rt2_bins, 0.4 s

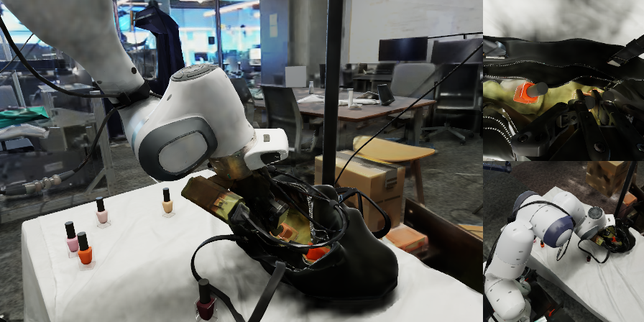R 682 -11 91, 44 4 -90, -8 100 1, 17. Camera 319 -477 421, 51 80 -31, 84 -55 -4

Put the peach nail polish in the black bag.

0 128 128 127 128 128 128 255
